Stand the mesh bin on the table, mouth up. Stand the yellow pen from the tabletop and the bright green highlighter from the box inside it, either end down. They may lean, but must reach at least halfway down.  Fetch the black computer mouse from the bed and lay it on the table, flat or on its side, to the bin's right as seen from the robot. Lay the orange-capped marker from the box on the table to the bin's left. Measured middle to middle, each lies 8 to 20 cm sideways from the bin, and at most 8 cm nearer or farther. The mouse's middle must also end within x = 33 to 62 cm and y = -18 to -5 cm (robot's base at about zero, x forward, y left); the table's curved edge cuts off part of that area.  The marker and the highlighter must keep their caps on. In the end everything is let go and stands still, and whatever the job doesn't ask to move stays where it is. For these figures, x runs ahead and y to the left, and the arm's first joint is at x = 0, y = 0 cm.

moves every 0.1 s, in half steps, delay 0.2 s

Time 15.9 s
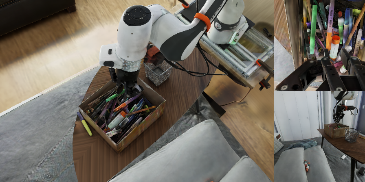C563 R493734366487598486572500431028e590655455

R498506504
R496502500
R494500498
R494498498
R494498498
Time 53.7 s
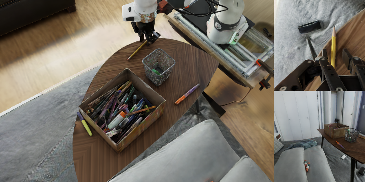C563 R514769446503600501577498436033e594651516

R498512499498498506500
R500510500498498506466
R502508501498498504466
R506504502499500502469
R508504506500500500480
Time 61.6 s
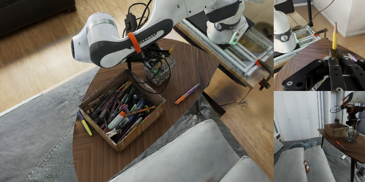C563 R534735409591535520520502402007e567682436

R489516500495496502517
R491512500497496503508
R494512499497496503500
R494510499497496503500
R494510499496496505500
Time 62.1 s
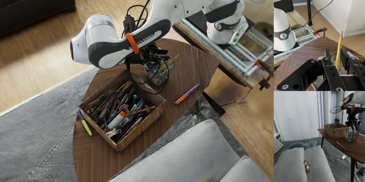C563 R533737408592535519520501402025e566683437

R495508502
R496506505
R498502506
R499500506
R500498504
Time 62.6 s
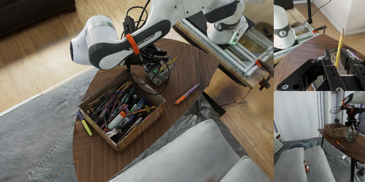C563 R532738408591537520521500402025e566683437

R501498503
hold
hold
hold
hold
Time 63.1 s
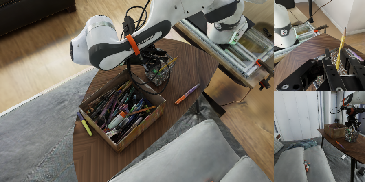C563 R532738408590537520522500402025e566683437

hold
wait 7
R477476497
R452450490502502501500
R441432500503510512508
R436426512506520522508
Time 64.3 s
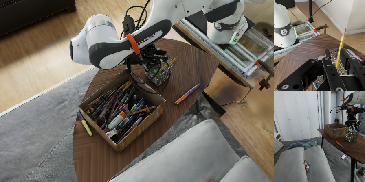C563 R529735408590539520522499402025e564682439

R438454536507526529514
R445478550507528534508
R463496541506524527506
R470512548506524527508
R474524554506524527508
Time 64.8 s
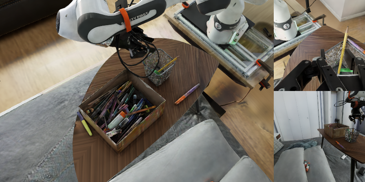C563 R517728415583554510510503401041e563678444

R481526548507522525506
R479524554505522524508e548440530
R476524561503524528508e549438537
R479520554502522525508
R479520558501526527508
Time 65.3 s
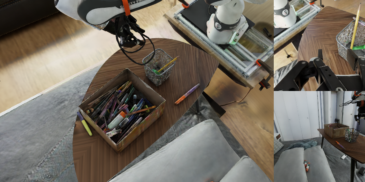C563 R509733426573568503498507400056e568670448

R476524559501526527508
R482522551502524525506
R479526554501526527508
R475530557502528529508
R478526550502524525507
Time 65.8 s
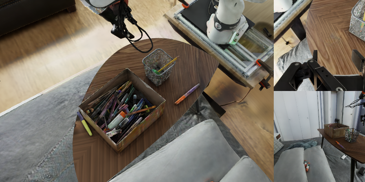C563 R500738440557582495482507402069e575662454

R480528550500524524508
R480526546500524524508e541456557
R479526543500522524508e539458561
R489516530498520519500
R494510524495518515507
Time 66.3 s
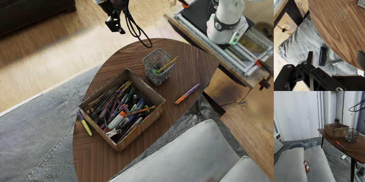C563 R494745449543590493471506404081e580657458

R494506519496516514507
R495504517497514512506
R495504515498512510500
R496502514499512508500
R494500513499512508500
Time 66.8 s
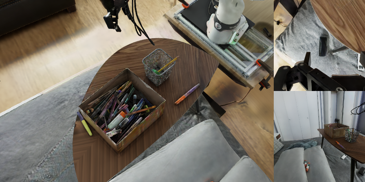C563 R491749454534593489464502407088e583653465

R494500515499512508500
R491498516499512508500
R494496513499510506500
R497492507498508504500
R500490504498508504500
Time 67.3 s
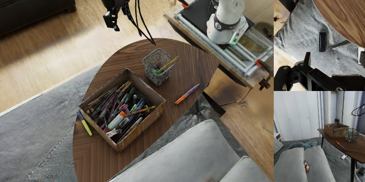C563 R490751456530595489461501408088e585652467

R499488502499506502500
R499486502499506502500
R498486504497506501500
R498488504
R501490503
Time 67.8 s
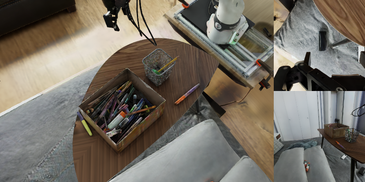C563 R490751456529595489460501408088e585652468

R502494501
hold
hold
hold
hold
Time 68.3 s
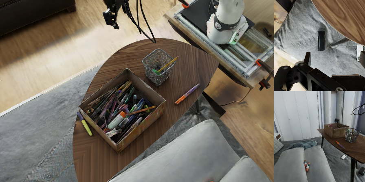C563 R490749457528595486459499409088e586651469

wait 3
R497504503e497502492
R490510509506500501500e493506486
R481522518512500503500e485510478
R470538528518498504500e475518467
R461558540524498504500e463528455
R454580552530496502500e448538445
R448602565535496500500e431550437
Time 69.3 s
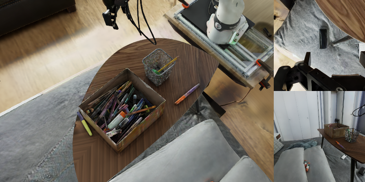C563 R488752459527596491459503409088e584652468

R446626575537494496500e412564438
R448650584536494492500e394576443
R454674591534492487500e378590454
R464700598530492480500e364602471
R479722598523492477500e355612494
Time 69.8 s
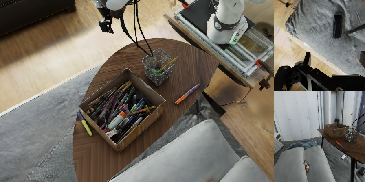C563 R481772470526596510463520409088e573660463

R497740592514494473500e350622518
R516752579504496471500e352628545
R534756563493498471500e359632569
R546752540481502472500e370634594
R555742513472504475500e383634613
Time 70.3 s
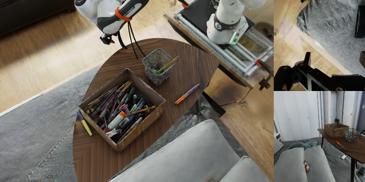C563 R482815485538590520472532410088e550677468

R558722488464508478500e401630627
R553698464457512484500e419626637
R542670444453516488500e437620640
R526642431450520494500e455614639
R511612424451522498500e470606635
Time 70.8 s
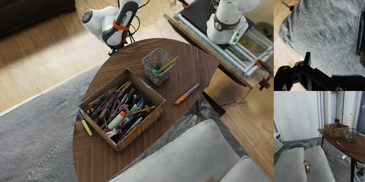C563 R490846482545589503472517406088e536693484

R498586425454524502500e482598627
R488564432458524501500e492588614
R486548442462522501500e496578599
R488538453469520502500e501568579
R497534466477516499500e500558559
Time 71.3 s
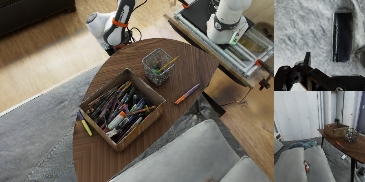C563 R487857469540589476462492408088e533705503

R508534477485510495500e500548539
R516532487488506493500
R519532491490506493500
R523530492492506492500
R524530495492506492500
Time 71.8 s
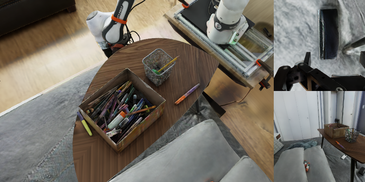C563 R483858465536587468459484410088e533710510

R521528496494506493500
R514520497495504496500
R507510499
hold
R498494499
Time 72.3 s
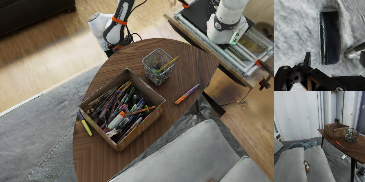C563 R487862465538585464455483412088e533713512

R498492499
R502494501
R503496503
R504496506
R504496506
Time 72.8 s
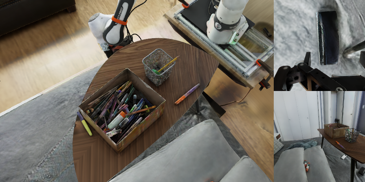C563 R486862464538585464455483412088e533713512

R504496506
R504496506
R505496504
R505496504
R505498504
R507498503
R507498503
R506498501
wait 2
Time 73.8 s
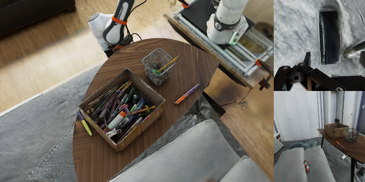C563 R486861465538586465456483412088e533713512

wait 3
R510526487498502499500
R522552475499504497500
R523558473
R523578462498506499500
R521590457497508501500
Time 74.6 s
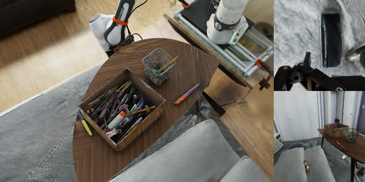C563 R490864463540585466457485411088e532715511

R519594456497510503500
R510580463497510503500
R504572467497510503500
R497564472498508504500
R494560473499508502500
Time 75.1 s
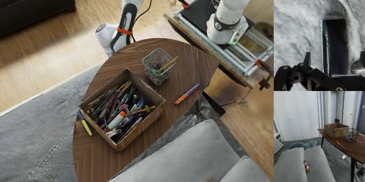C563 R497876458540585465457484411088e531721508

R493556475499508502500
R491554476499508502500
R487546479498508504500
R486542481498508504500
R488540482498508504500
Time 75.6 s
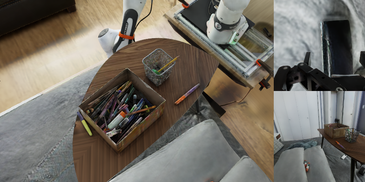C563 R499880456541584465457484411088e530725507

R490540483499508502500
R490540483499508502500
R490538483499508502500
R487536484499508502500
R487532485499508502500
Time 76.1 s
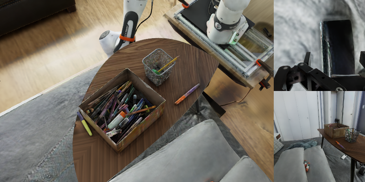C563 R500883455540584465457484411088e530728507

R484528487500508504460
R483526488500508504460
R485524489499508502460
R490522489499506502460
R491518492500506500460
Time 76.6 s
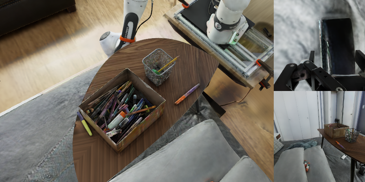C563 R499885454539585464456483412064e530729506

R492512492500504500460
R492512492500504500460
R492512492500504500460
R492512492
R492512492
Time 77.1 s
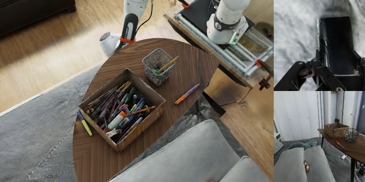C563 R498885454539585464455483412056e530728506

R488476497
R481442503
R464402517
R453364534
R449334543
R475358537
R484352532499500493490
R488350523499500493490
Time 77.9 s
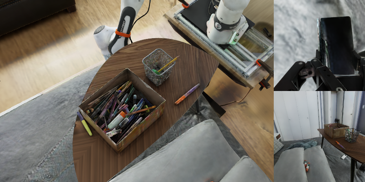C563 R486871458535586464454482413056e531721508

R482338516499500493490
R476324511499498493490
R492360509499498493490
R492358509499498493490
R497354507501492494490
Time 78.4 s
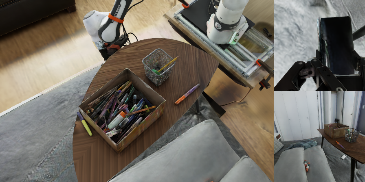C563 R476848461536586464454482413056e534707510

R495340507502486496490
R493322506503478497490
R501358507503482497490
R504356511504476500490
R509354515506470501490
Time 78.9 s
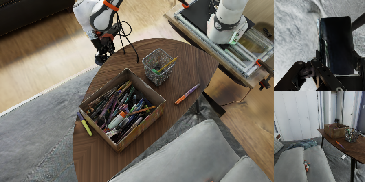C563 R471827460538586467460483410056e537696508

R511340516507460503490
R510326517508452506490
R511318520510448507490
R515362520509460504490
R516366522511458505490
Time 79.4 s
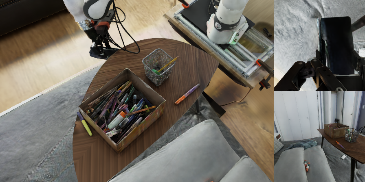C563 R469800459541589478481484403056e542683504

R518364523511454505490
R519348521510446507490
R519332521512444507490
R524330515514442508490
R530338511514440508490
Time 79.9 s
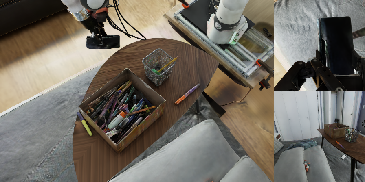C563 R469777459541591492507488401056e549674499

R547360492514440508490
R562380479514440508490
R574412469514446508490
R585440465515452506490
R590460469517456507490
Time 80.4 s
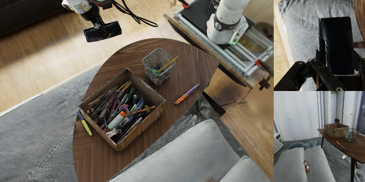C563 R474756450534594507538493408056e557665492

R590478469515460506490
R587488470515462506490
R583496469514464508490
R561496490512472507490
R557506490511474509490
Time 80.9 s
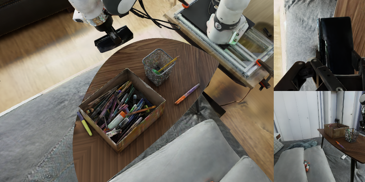C563 R486754438531594517554497416056e564659487

R552510492509476508490
R552514492509476508490
R541510500509478508490
R533514510509482508490
R522516518508486508490
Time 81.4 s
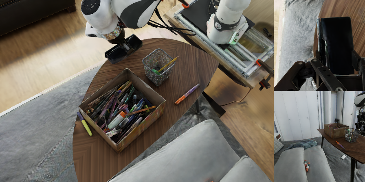C563 R495758429527594522563500423056e568657483

R516518522508488506490
R513514525508490506490
R509510524507492505490
R506510522507494505490
R503510523507494505490
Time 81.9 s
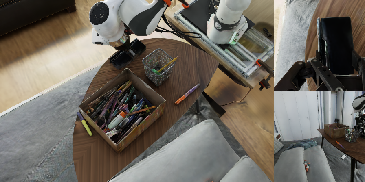C563 R498762428525594524567502425056e568656482

R503512523507496505490
R502514520505496504490
R502510520505496504525
R502508520505498504525
R501502522505498504525
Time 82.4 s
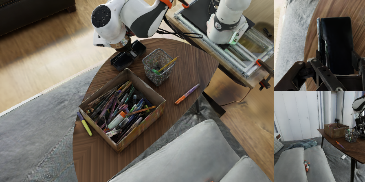C563 R498765428524594525568502426056e568657482

R501502522505498504518
R501502522505498504509
R501502522505498504500
R501502522507498505500
R503500523507498505500
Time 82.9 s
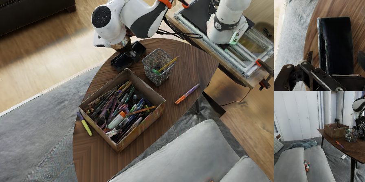C563 R498765428524594524567502426081e568657483

R505500519505498504500
R504498517
R503494512
R502492510
R502492505
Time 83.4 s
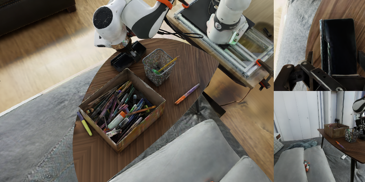C563 R498766431522594527568505427081e569656482

R501496503
hold
hold
R500502496
R500502496
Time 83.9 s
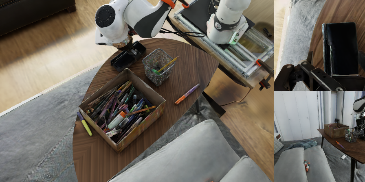C563 R498765432521594528568506427081e571655482

R500502496
R500502496
R500502496
R500502496
R500502496
R500502496
R501502494
R501502494
R501500494
R500500496
R500498496
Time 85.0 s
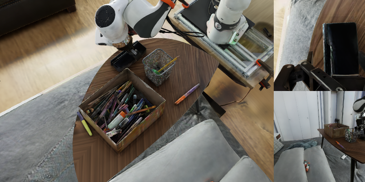C563 R498765432521594527568506427081e571655482

R499498497
R499496497
R498498499
R498498499
hold
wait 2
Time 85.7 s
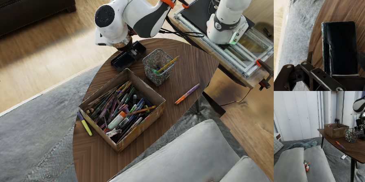C563 R498765431522594526568505427081e571655482

R502466501
R500432500
R496390498
R494360498
R493352497504500502507
R494354493506500502507
R499398497506500502506
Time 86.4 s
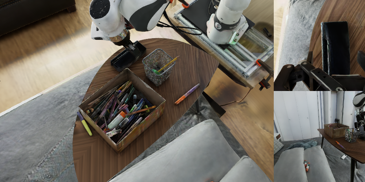C563 R496750429523594525568503427082e572654482

R502442501
R507478505
R508494508
R509496508
R508496508
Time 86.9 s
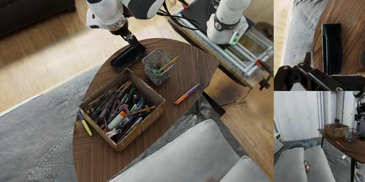C563 R495737427522594526568504427088e574653481

R506496507
R504496506
R502496505
R499496506
R500496504
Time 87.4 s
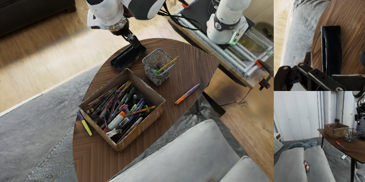C563 R496738428522594527568505427088e575653481

R501496503
hold
hold
hold
R502504501
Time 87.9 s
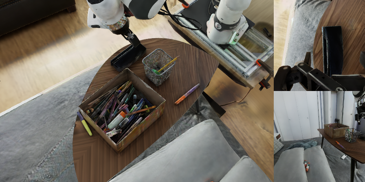C563 R496737428522594527568506427088e575653480

R502504501
R502504501
R502504501
hold
hold
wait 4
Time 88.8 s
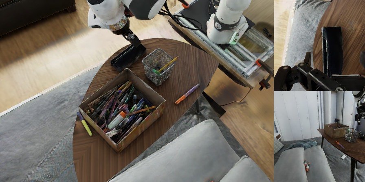C563 R496737428522594528568506427088e575653480

hold
hold
hold
hold
hold
